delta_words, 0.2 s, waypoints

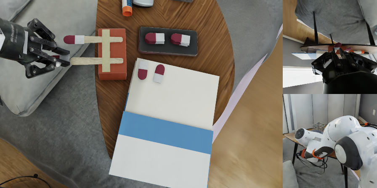R -171 582 249, 63 77 5, -7 -1 100, 25. Camera 629, 3 96 27, 100 -3 0

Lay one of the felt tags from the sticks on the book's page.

R left 1 up 26 near 5 cw 1 close 25
